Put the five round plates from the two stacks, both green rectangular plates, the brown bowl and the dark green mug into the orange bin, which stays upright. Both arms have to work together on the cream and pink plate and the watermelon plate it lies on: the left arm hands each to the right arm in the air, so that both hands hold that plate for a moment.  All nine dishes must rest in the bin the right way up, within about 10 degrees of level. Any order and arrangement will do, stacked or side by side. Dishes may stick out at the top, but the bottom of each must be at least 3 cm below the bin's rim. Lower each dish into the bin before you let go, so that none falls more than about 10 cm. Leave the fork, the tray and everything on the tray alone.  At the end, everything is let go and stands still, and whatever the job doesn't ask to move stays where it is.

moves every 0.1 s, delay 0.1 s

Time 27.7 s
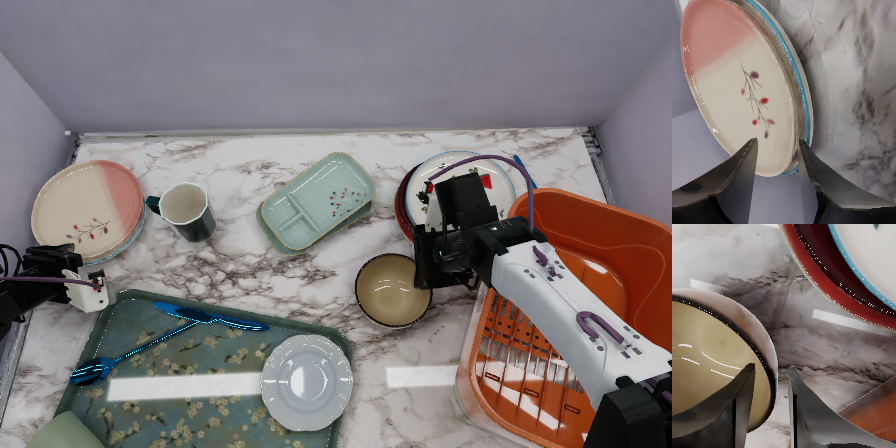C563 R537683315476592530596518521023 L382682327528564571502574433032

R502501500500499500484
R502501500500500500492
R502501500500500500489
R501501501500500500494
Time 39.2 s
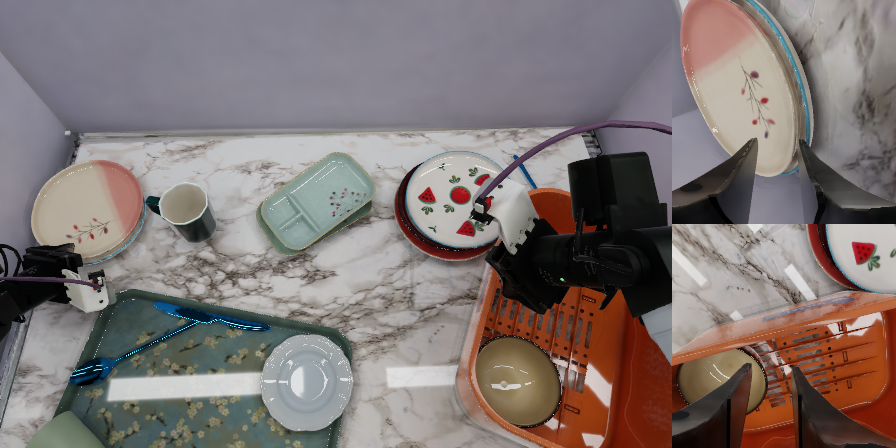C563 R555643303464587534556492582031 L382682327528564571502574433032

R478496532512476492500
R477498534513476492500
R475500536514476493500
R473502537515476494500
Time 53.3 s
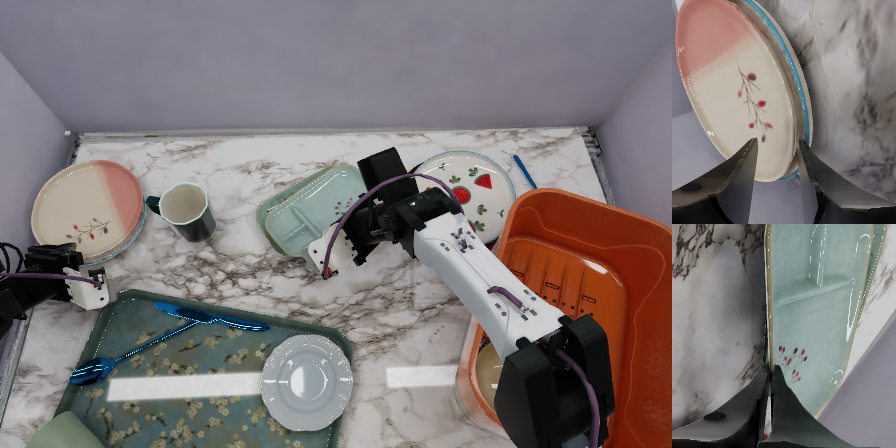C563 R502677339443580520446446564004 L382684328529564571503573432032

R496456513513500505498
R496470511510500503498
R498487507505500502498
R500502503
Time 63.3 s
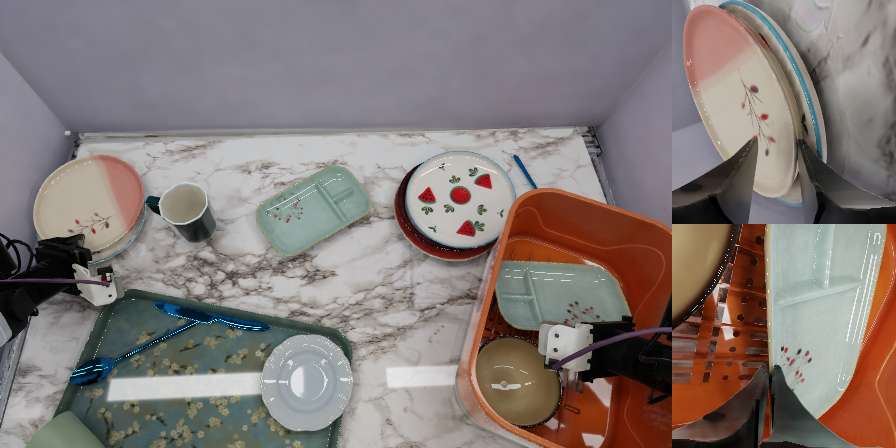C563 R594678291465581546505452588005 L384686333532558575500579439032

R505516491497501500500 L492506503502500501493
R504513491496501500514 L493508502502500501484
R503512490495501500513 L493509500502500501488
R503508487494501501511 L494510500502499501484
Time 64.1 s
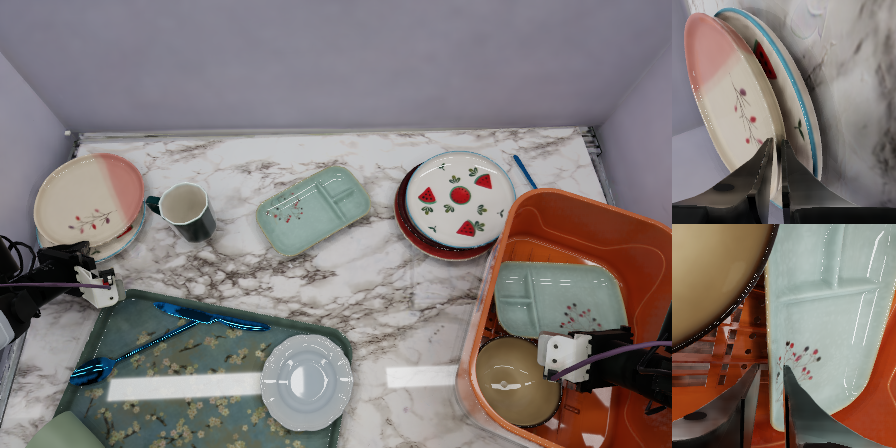C563 R593677287464582545506454589018 L384687333533557575500580440007

R493468484492503502500 L493510498500498501494
R492472488492502502500 L493510498
R491471488491502502500 L494508498499498500494
R490472487490501502500 L495505498
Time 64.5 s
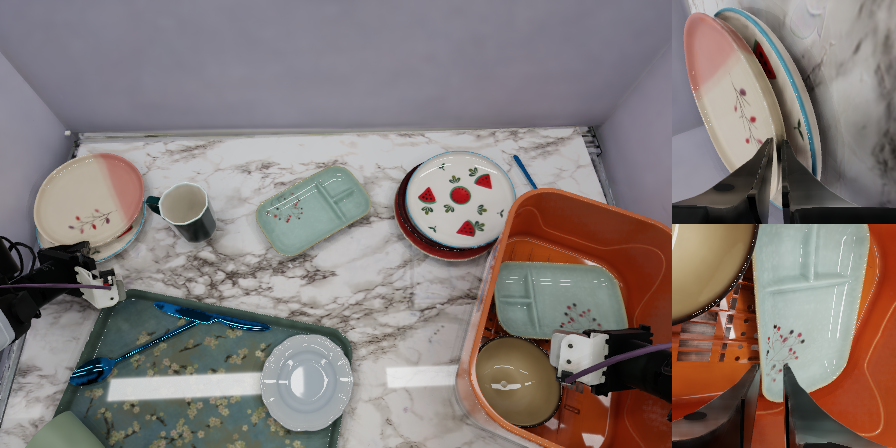C563 R591665286464581546506453588018 L384688333533557575500580440007

R490468487490501502500 L497501497497498500494
R494478487491501501500 L497500497497498500494
R499477486491501500500 L500494499497498500494
R503476485491501500500 L502489500497498500494
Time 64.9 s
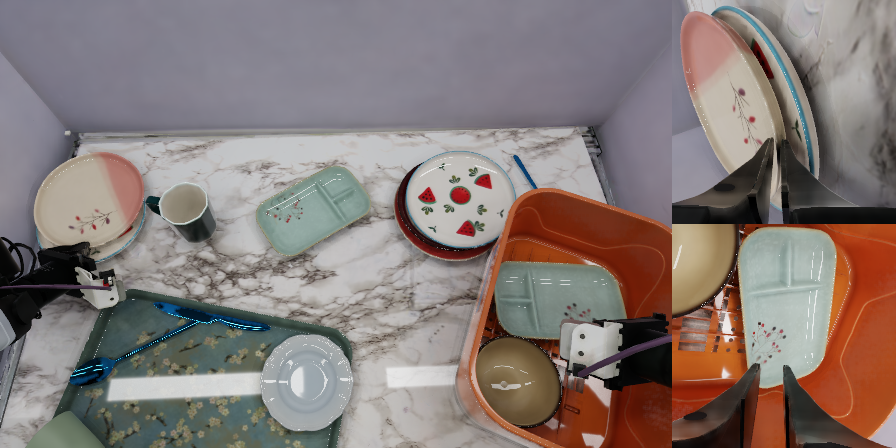C563 R589654286462581545505454589018 L384688333533557575500580440006

R506467487492500500500 L505483501496497500494
R507477488492500500500 L502482501497497500494
R512477490493501500500 L506470505498497501495
R519477492493502500500 L510461510
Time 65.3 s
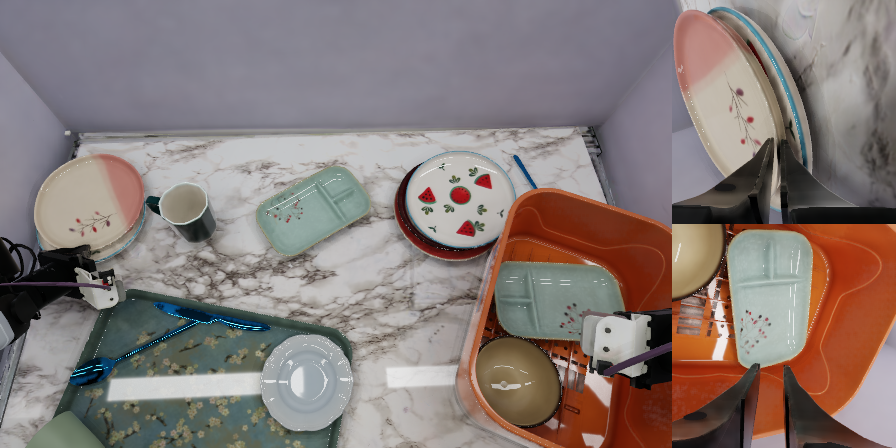C563 R589641285463581545504453588018 L384688332533559574503577437006

R520481497495502499500 L512455513501499503495
R515491499497501499500 L512452515503500503495
R507506497495500500500 L509451516506501504495
R505511497494500501500 L505452517508500505495
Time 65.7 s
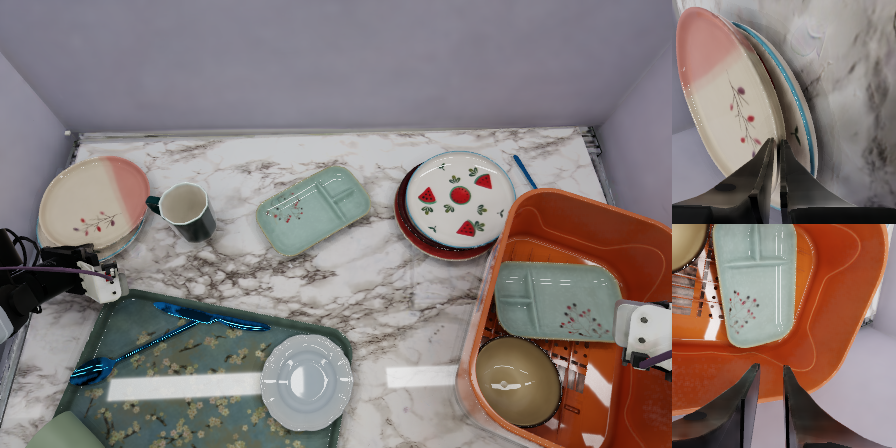C563 R593634286466581548505451587018 L388685332534563570505573432005

R506511498495501501500 L502452517509500506496
R506511498494501501500 L500452518510500506496
R506511498494501501500 L499450519511500506496
R506511498494501501500 L499449520512501506496
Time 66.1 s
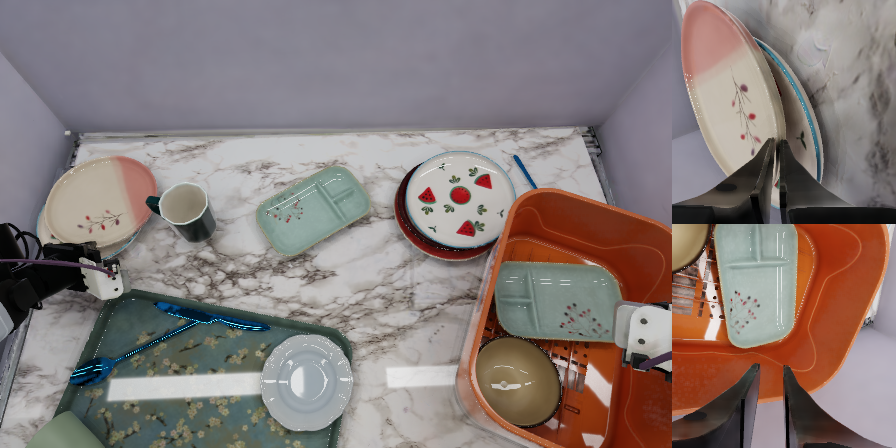C563 R593634286466581548505451587018 L390684332534564569505572431005

R506511498495501501500 L499446520512501507496
R505509498495501501500 L498446521513501507496
R504505498 L498447521513501507496
R501502498 L498448521514501507496
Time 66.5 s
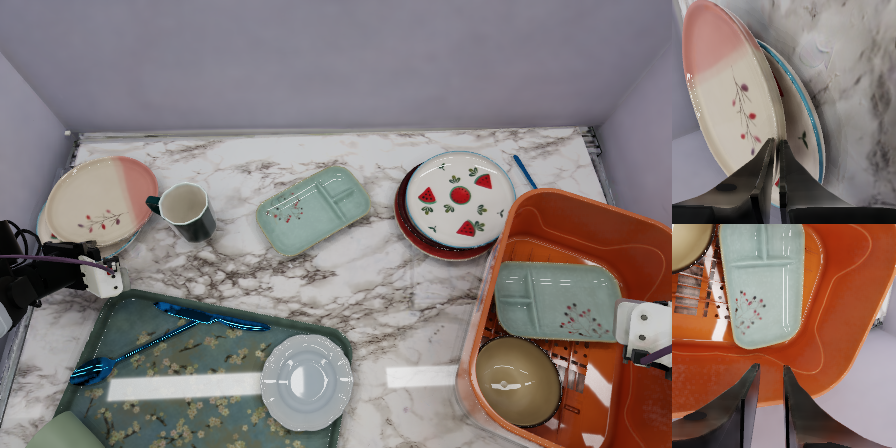C563 R594636286464582545506455589018 L390683332535564568505571430005

R501500498 L497448521514501507496
R501498499 L497448521514501507496
R502498500 L497448521514501507496
R502498500 L496451520514501507496
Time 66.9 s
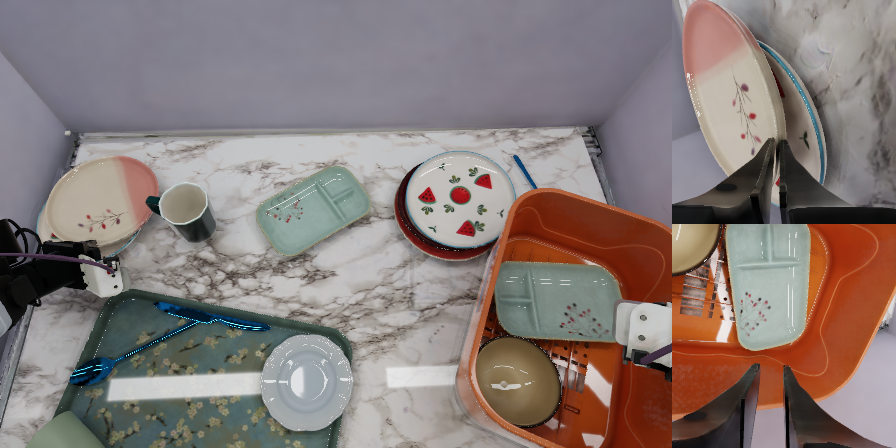C563 R594637285464582544506455589018 L390681333534564569505572431005

R502499500 L496459517513500506496
L495474511509500504496
L496491507505500502496
L497504503
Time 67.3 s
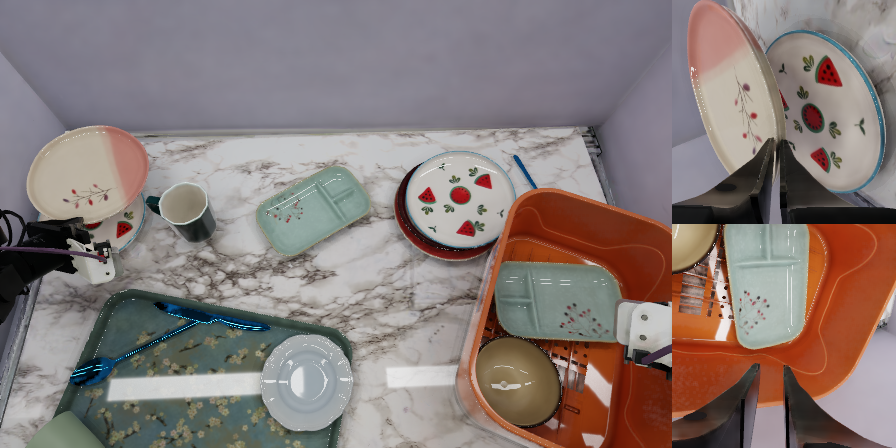C563 R595636285465583544506455589018 L390668337532557576500580440005

L498509500
L499509500
L499509500
L499509499
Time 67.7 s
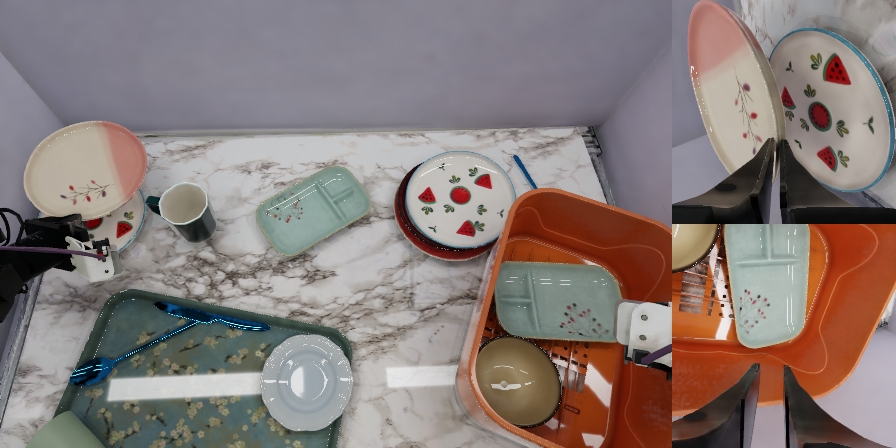C563 R595636285465583544506455589018 L390668337532556576500581441005

L499510499
L499510498
L500509498
L500506498
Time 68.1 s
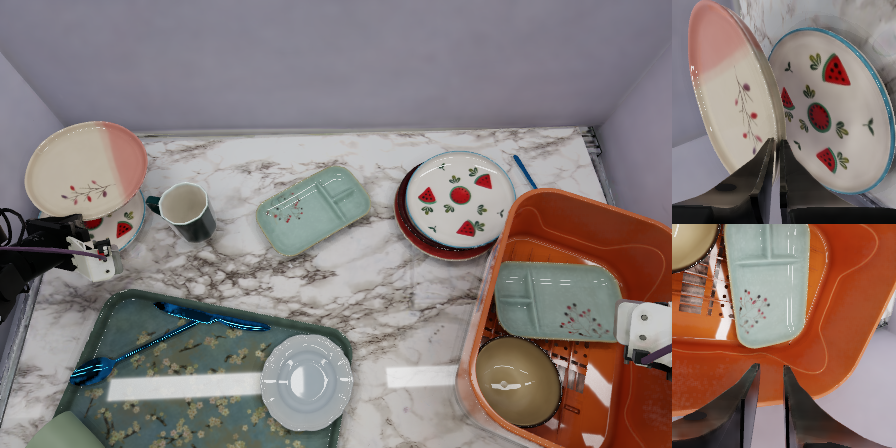C563 R595636285465583544506455589018 L389669338532557576500580440005

L500503498
L500502498
L501501498
L502502498
L501501498
L501501498
L501501498
R486499506504498499500 L506490494497499499496
R472498511507496498500 L509480490495498498496
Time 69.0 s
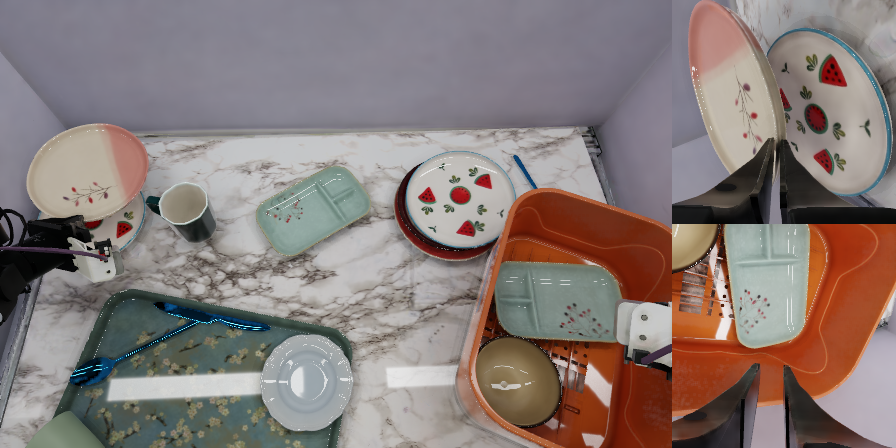C563 R595636285465583544506455589018 L389670338532557576500580440005

R473499511506496498500 L509478489495498498495
R465500511507494499514 L518467487497499499496
R465501512506494500514 L526454489501501501495
R458506513506491500510 L533446489503502501495
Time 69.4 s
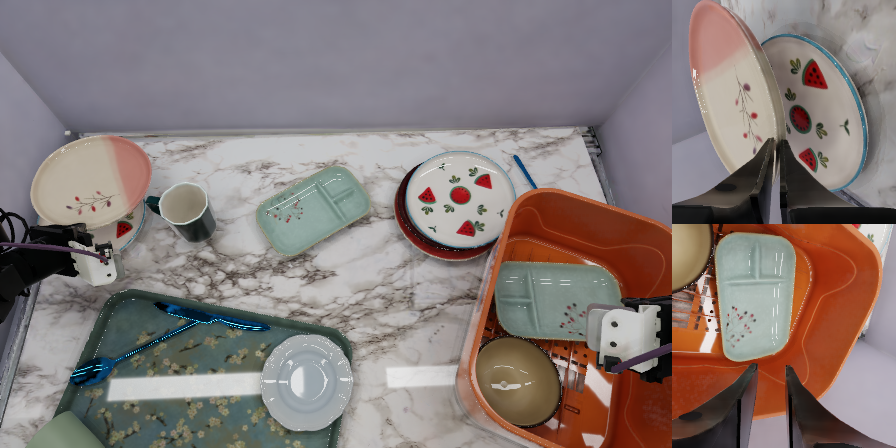C563 R585635288464580547498448586031 L392668334532561572502576435005

R453503513507488501500 L540449486503505501495
R455503513509488501500 L543460483502506500495
R456502513509488501500 L543472479499507499495
R468502510507492501500 L532486481497504499495
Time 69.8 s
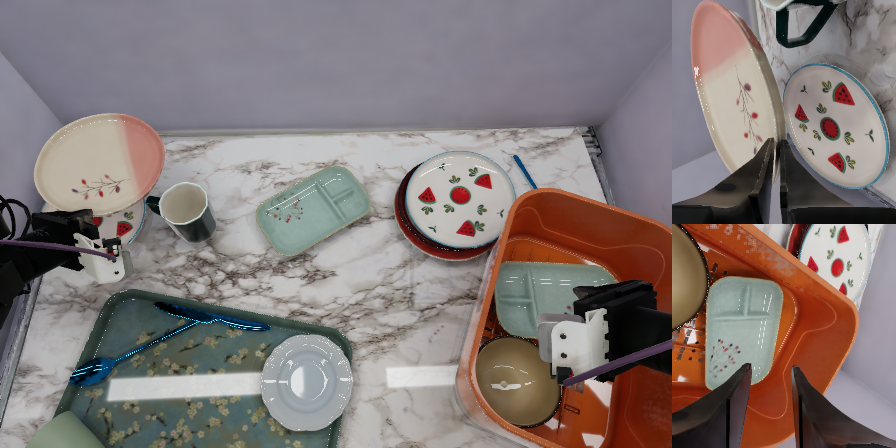C563 R570637290456577546485443581031 L405654332537557574496580440005

R469500511507492502500 L532491479496505498495
R468501511507491502500 L535491479497506498495
R459502510508488503500 L541488476497508499495
R454502509508486503500 L548484476499510499495
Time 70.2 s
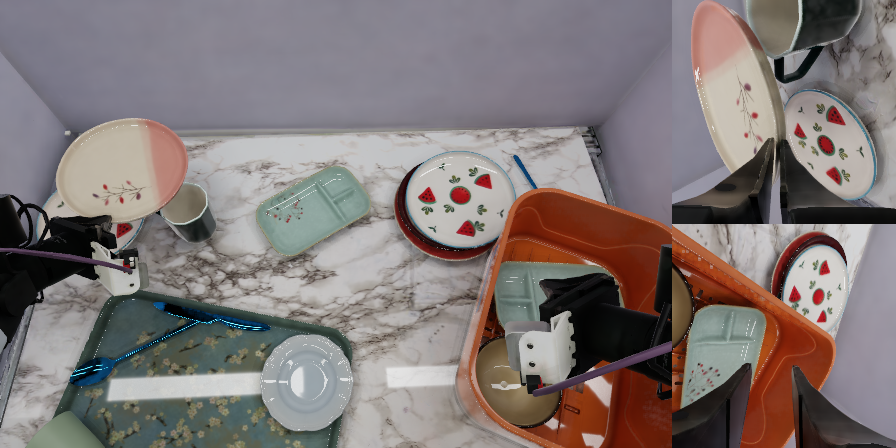C563 R561637293451574546476438575031 L414654327542559569493578438005

R454500510509486504500 L549483477500511499495
R454498510509486505500 L548485477500511499495
R452499510509486506500 L546489477499511498495
R450501510508485506500 L547492477498512498495
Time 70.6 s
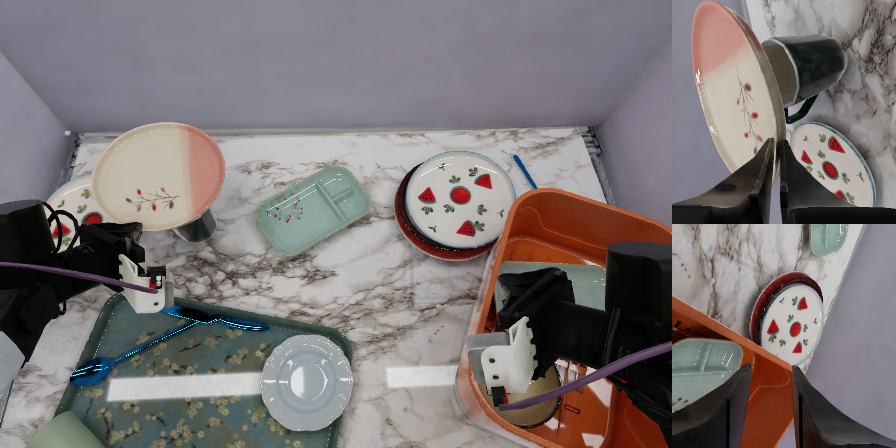C563 R548636294444570544467432565031 L429650323550558564486579440006

R448503510507485506500 L547494476498512498495
R449504510505486506500 L548494476498512498495
R450505508504486506500 L549494476498513498495
R451505507503487506500 L548493476498512497495
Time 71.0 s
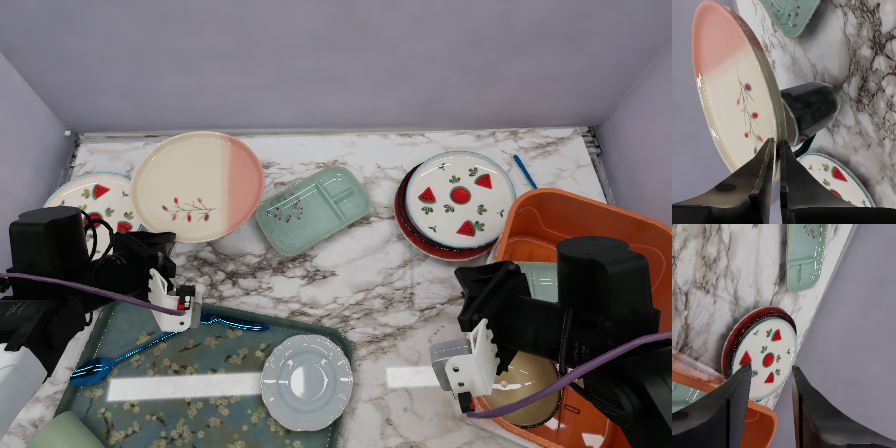C563 R535637296436566539460427556031 L443650318557559557478578441006

R457505506502489506500 L547493477498512497495
R462505505502491506500 L547494477498511497495
R466503504502493505500 L547494477498511497495
R471503503501494505500 L547494477498510497495
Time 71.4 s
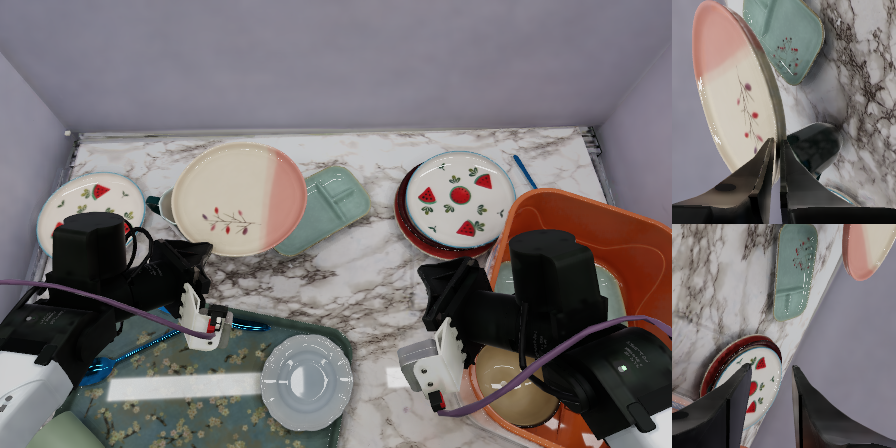C563 R525639298431564535456425550031 L457649313565559548472578444006

R474505502500495504500 L546492478498509498495
R478506502499496504500 L544491480498508498495
R482505501499497504500 L529490486500505498495
R486503500499497503500 L525489490500503499495
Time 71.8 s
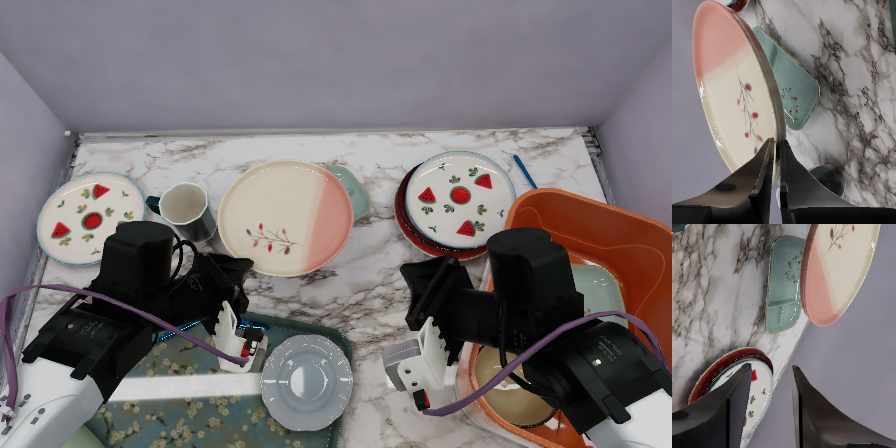C563 R521640298429563533455425548031 L472650306571559538466576445006

R489503499498498503500 L520488493501502499495
R490504499498498503500 L522487493
R490504498498498503500 L524486493502503499495
R490504498498498503500 L520485496502502499495
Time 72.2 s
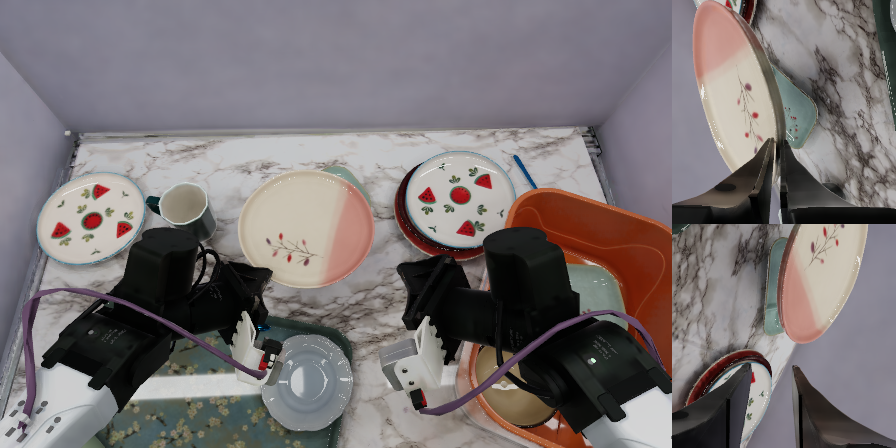C563 R520640299429562533456424548031 L478650303572560534464575445006

R491504498498498502500 L515484499503501499495
R494504498 L511484502503500499495
R498503499 L511484503504500499495
L512483503504500498495
